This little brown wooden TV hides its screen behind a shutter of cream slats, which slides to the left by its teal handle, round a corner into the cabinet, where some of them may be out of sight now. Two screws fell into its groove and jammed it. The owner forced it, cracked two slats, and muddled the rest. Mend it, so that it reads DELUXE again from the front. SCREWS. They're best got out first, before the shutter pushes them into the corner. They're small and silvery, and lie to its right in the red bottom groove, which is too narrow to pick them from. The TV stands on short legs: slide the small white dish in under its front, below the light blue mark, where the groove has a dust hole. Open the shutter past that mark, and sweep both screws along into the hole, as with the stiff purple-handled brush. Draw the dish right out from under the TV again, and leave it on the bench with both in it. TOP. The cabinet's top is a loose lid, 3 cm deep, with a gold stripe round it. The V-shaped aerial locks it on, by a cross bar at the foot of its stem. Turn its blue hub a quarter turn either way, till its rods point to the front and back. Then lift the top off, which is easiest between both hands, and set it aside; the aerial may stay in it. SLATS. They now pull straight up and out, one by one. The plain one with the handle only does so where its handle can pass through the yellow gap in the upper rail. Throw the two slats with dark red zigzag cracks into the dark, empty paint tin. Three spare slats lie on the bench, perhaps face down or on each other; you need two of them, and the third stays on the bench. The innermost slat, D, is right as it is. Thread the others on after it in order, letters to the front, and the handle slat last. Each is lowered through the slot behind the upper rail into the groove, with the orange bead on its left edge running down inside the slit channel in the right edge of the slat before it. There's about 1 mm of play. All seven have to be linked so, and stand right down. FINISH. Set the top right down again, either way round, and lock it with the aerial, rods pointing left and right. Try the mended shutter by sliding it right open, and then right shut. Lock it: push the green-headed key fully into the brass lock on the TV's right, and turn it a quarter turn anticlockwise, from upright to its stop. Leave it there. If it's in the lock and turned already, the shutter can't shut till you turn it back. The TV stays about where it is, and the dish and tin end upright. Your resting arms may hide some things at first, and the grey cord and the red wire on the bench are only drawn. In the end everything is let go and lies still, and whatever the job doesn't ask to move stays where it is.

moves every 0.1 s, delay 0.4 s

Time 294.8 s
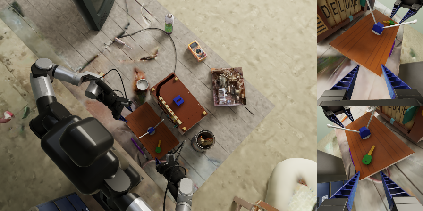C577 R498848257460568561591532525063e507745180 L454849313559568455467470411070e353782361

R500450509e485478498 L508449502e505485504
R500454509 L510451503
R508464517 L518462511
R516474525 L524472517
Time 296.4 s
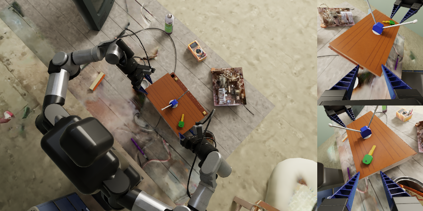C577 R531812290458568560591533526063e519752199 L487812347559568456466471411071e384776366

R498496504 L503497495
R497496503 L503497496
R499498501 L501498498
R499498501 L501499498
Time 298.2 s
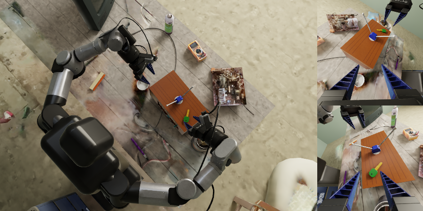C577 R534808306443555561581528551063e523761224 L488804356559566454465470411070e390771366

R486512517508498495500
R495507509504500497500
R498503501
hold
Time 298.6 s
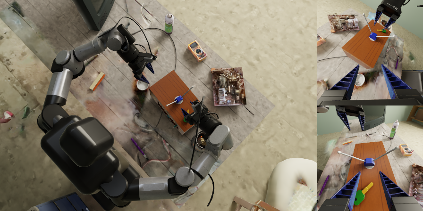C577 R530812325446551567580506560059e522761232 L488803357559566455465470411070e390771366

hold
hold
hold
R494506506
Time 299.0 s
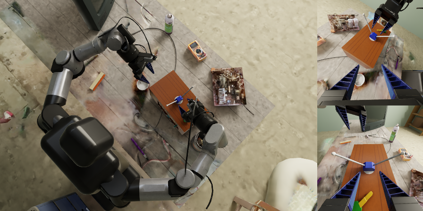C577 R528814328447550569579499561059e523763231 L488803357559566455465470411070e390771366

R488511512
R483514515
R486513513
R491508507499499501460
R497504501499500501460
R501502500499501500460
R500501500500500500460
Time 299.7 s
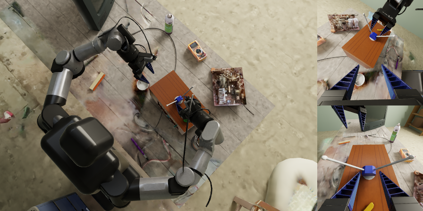C577 R524817333448550569580499560059e522764232 L488803357559567455465470411070e390771366

R500501500500500500460
R500501500500500500460
R500501500500506500490
R501501500500513500490
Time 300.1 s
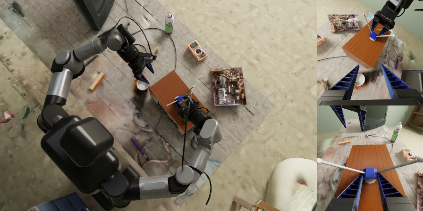C577 R522818334447550569580500561042e522765233 L488803357559567455465470411070e390771366

R500501499500521500490
R500501499500528499490
R500501499500530499490
R500501499500530499490
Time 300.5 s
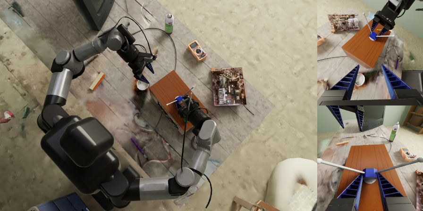C577 R522818335452550572583501555042e522763230 L488803357559567455465470411070e390771366

R500502498500530498490
R500502497499532498490e491463522
R502503496497538499490e494479528
R502503495496543498490e496492539
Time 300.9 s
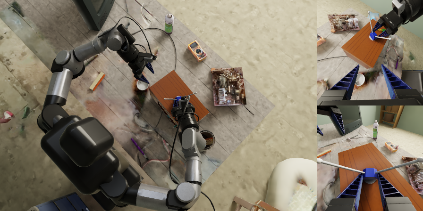C577 R523818335484550585599502517042e522753217 L488803357559567455465470411070e390771366

R500500500500500500490
R500500500500500500490
R498501502
R498501500
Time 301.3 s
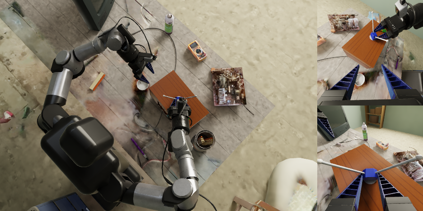C577 R523818335501548588600502498042e521743219 L488803357559567455465470411070e390771366

R498501500
R498501500
R498501500499504500490
R498501500499508500490
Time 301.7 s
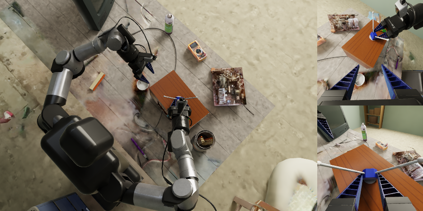C577 R524818335502547588600502497042e521743219 L488803357559567455465470411070e390771366

R498502500499509499490
R498502500499509499490
R497502499499509499490
R497502499499509499490
R497502499499510500490
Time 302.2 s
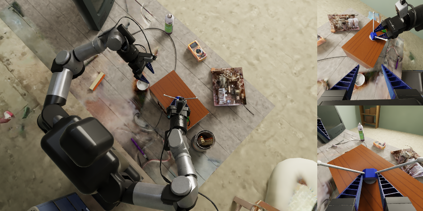C577 R524818335509548587599502489042e520740222 L488803357559567455465470411070e390771366

R498502499499510500490e503510507
R498502499499511500490e504515507
R498502499500512501490
R497502500500512501490
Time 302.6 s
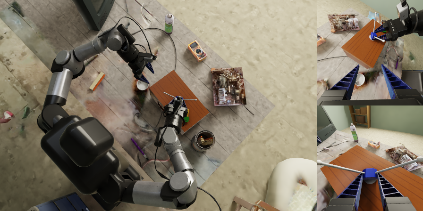C577 R524818335523548585597500474042e519740226 L488803357559567455465470411070e390771366

R497502500500512501490
R497502500499512500490e502519517
R497502499499513500490e501522518
R497502500500514502490
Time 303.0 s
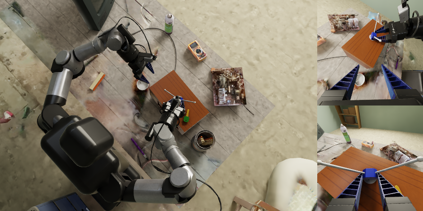C577 R524818335537549579590500457042e520743230 L488803357559567455465470411070e390771366

R498502500500514501490
R498502500500514500490
R498502500500513500490
R498502501499511501490e493512521
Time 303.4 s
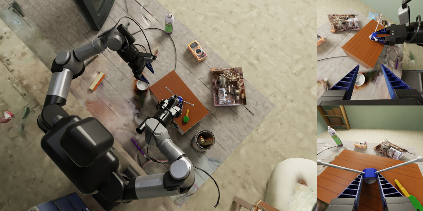C577 R524818334552549570580500440042e519748239 L488803357559567455465470411070e390771366

R498502501499510501490e493512517
R498502501500505501490
R498502501
R498502501
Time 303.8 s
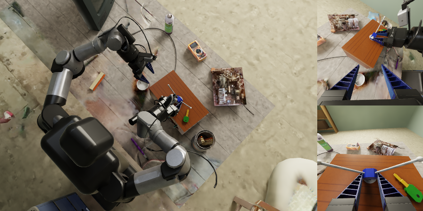C577 R525818334566548558566500425042e516750250 L488803357559567455465470411070e390771366

R497502501
R497502501
R498502501
R498502501
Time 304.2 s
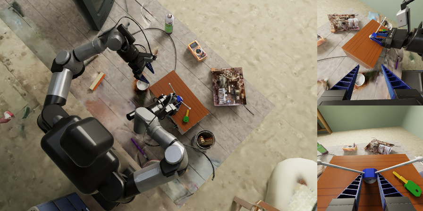C577 R525818334570549553561500420042e515753253 L488803357559567455465470411070e390771366

R498502501
R498502501
R498502501
R498502501
R498502501
R498502501
R498502501500500501516
R498502501500500501516
R498502500500499500513
R503498499
R502498499
R502498499
R501499500
R492493493
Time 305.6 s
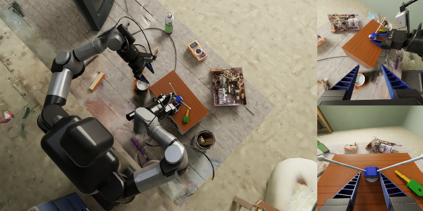C577 R524819334568549554562500421055e515753253 L488803357559567455465470411070e390771366

R483487486
R471488475498500505492
R464491465496500509492
R470500455493498512483
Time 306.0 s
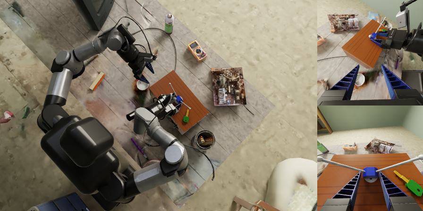C577 R524819333569549553561500421055e515753253 L488803357559567455465470411070e390771366

R478510448490497513487
R492525450487498515480
R500537455485499516486
R509542464488501513487
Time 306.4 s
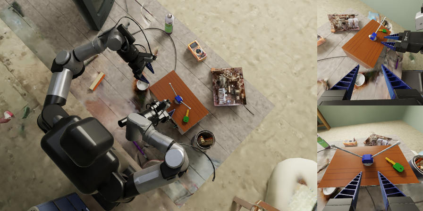C577 R513816321565558550560501420046e516749249 L488803357559567455465470411070e390771366

R512544473492501510493
R512534481495502507494e506521477
R509524486497502504500e504518484
R504511494
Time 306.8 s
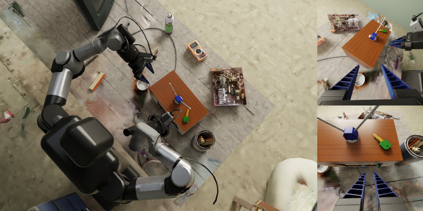C577 R510827302549579538562500422023e521748234 L488803357559567455465470411070e390771366

R501504497
hold
hold
R504506504497499504500
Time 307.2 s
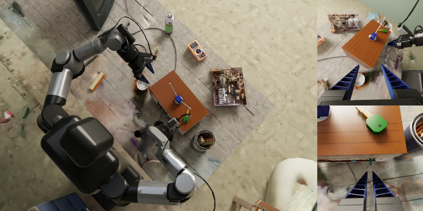C577 R513839294542585532561500421016e523754226 L488803357559567455465470411070e390771366

R508511508495499507500
R513511510496501505500
R512512510497501503500
R511512508
R510510507
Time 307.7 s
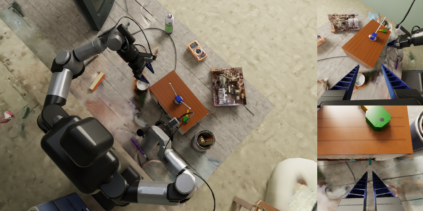C577 R514842295538588530562500422016e523755226 L488803357559567455465470411070e390771366

R505506510501499501500
R501502514502498502500
R491501521
R481500528
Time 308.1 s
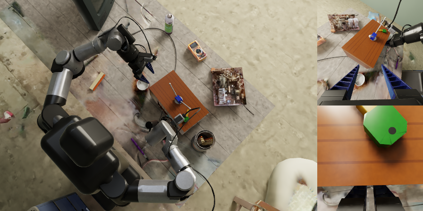C577 R519846299535590526561500421016e523757228 L488803357559567455465470411070e390771366

R476498532e494515532
R477498532e492516531
R477500532
R477499531
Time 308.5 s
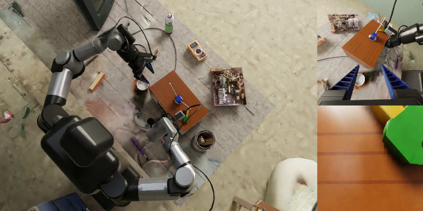C577 R517848305533590528562501422016e522759233 L488803357559567455465470411070e390771366

R478498531
R478498531
R481498527
R484498522e487510520
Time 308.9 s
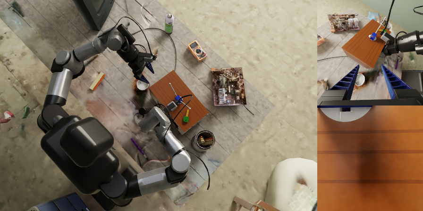C577 R507848318533590528563502422016e518764247 L488803357559567455465470411070e390771366

R490498508e495509507
R494499497
R498500495500500500484
R499500498500500500484
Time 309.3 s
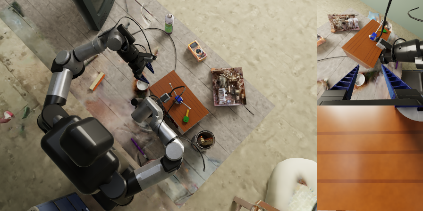C577 R499847329533590528563501422016e513766258 L488803357559567455465470411070e390771366

R499500500501499500493
R499500501501499500493
R499500500500500500493
R494500507
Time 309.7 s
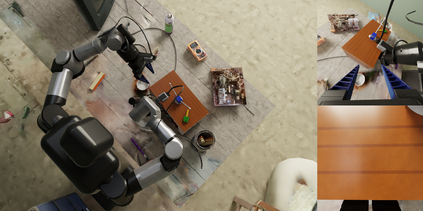C577 R497847329533590528562502422008e512768259 L488803357559567455465470411070e390771366

R488500514
R487500517
R488500515
R493500508
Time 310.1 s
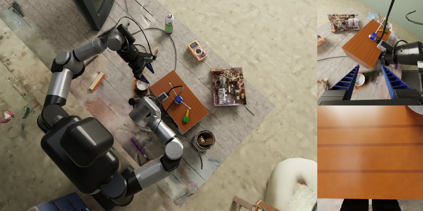C577 R497847329533590529563502422008e511768259 L488803357559567455465470411070e390771366

R495500506
R494500506
R494500506
R495500506
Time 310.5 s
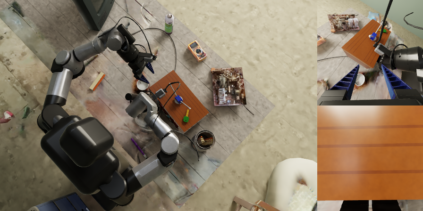C577 R494847333534590527562500421008e508768264 L488803357559567455465470411070e390771366

R495500506
R494500506
R494500506
R495500506
R495500506
R494500506
R494500506
R495500506
R501500498500501500493
R507500490498503498493
R514500480498502498493
R519500474
R522501472
R521501473
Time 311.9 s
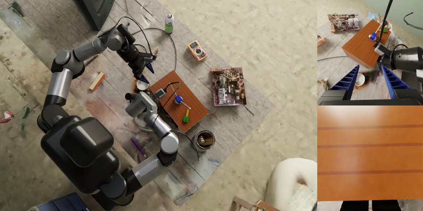C577 R494847333535590526561500420008e508768264 L488803357559567455465470411070e390771366

R520501473e516504470
R520501473e514505469
R520501473
R521501472
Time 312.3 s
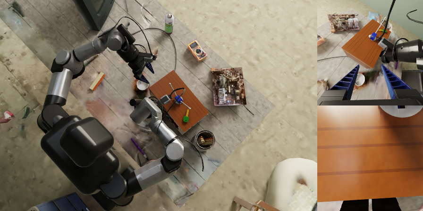C577 R501847323536590525560498420008e513767256 L488803357559567455465470411070e390771366

R521501472
R521500473
R519501475
R517501477e504502472
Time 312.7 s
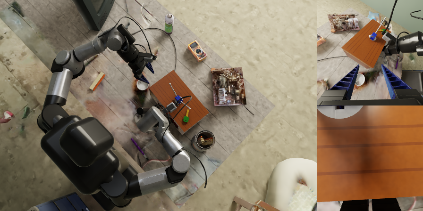C577 R510847312536590525560498420008e519767244 L488803357559567455465470411070e390771366

R514501481e503503477
R512501484
R507501490
R503501495
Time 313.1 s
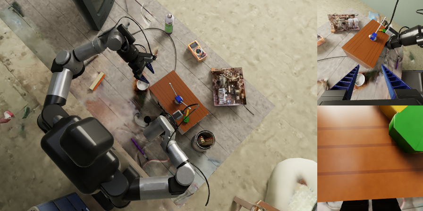C577 R517847303536590525560498420008e522765232 L488803357559567455465470411070e390771366

R503501495
R503501495
R503501495
R504501495
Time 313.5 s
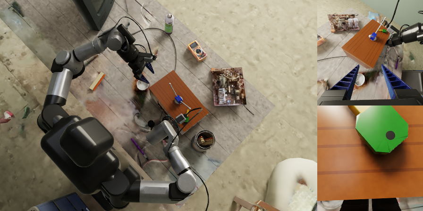C577 R520847299535590526560499420008e523765225 L488803357559567455465470411070e390771366

R503501496
R503501496
R503501496
R503501496
R503501496
R503501496
R503501496
R502501498500500500493
R501501499501499501493
R501501499501499501514
R501500499500500500508
R500500500500500500505
R498500502
R498500503
R498500503
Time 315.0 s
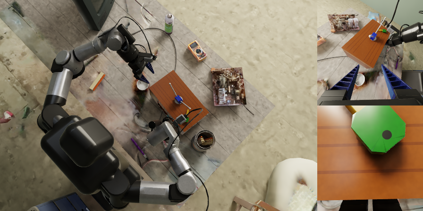C577 R521847298535590527561500421013e523765224 L488803357559567455465470411070e390771366

R491493497
R485487491
R484482491504499496500
R487479493507499491500
R496478492506497494500
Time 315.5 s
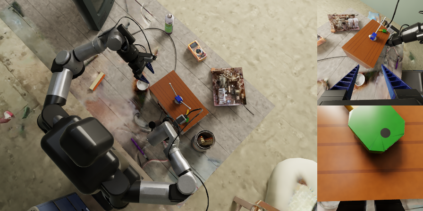C577 R520847297535590526561500421016e523765224 L488803357559567455465470411070e390771366

R504477491505496498500
R518464487508497500505
R522454483509495501505
R528453491512493497511e477468437
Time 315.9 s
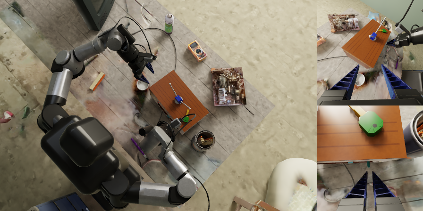C577 R516840294541586532561500421016e523761219 L488803357559567455465470411070e390771366

R526457502515491495509e474474448
R525470514517489490514
R525479524520487485510
R513491520517483485512
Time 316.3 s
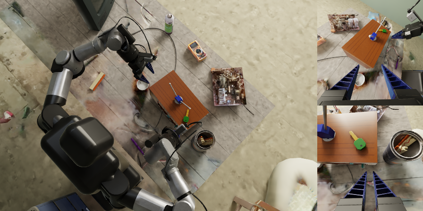C577 R523825288539581544566509426022e519750201 L488803357559567455465470411070e390771366

R507497513515482485508
R499502508512482486509
R492504507510480486505
R490506505507483488505
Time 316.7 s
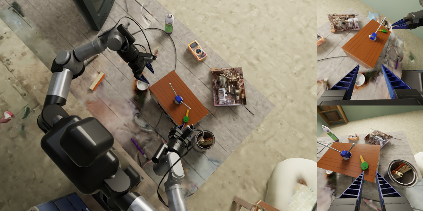C577 R534811296540557571581513443038e511744186 L488803357559567455465470411070e390771366

R491507503505485490500
R494507500503491495500
R499505499
hold
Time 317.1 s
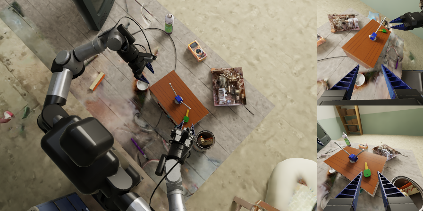C577 R534809301532537587593505464048e509744183 L488803357559567455465470411070e390771366

hold
hold
hold
R500507505500499500495
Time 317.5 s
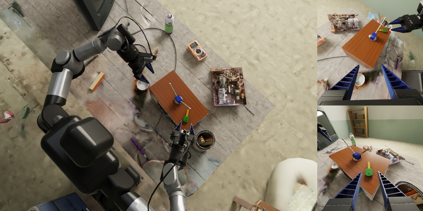C577 R532811301525532591596500474050e510746183 L488803357559567455465470411070e390771366

R500514510500499501495
R501518511499499501494
R502516511
R502513510
R502512508
R502506504501500500460
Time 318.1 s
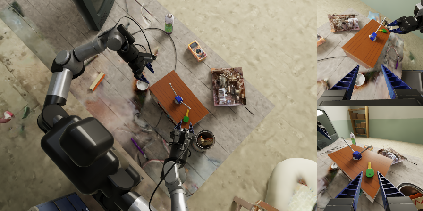C577 R532815304524533592597500475045e512750185 L488803357559567455465470411070e390771366

R501502501500500500460
R500500500500500500472
R499500500500500500474
R499500500500500500474
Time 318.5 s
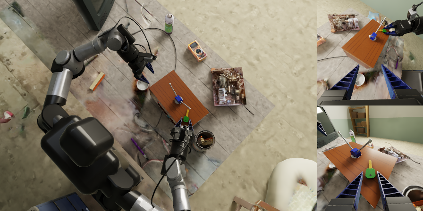C577 R533820307523533592597501476036e515756188 L488803357559567455465470411070e390771366

R499500500500500500474
R499489500
R499478500
R498475496504501503490
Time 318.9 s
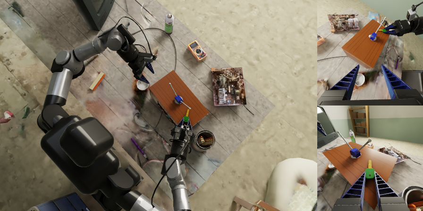C577 R533820307523533592597500475027e515756188 L488803357559567455465470411070e390771366

R494480492507503507490
R489492482511507513490
R485497476516510518490
R483504472517511521490
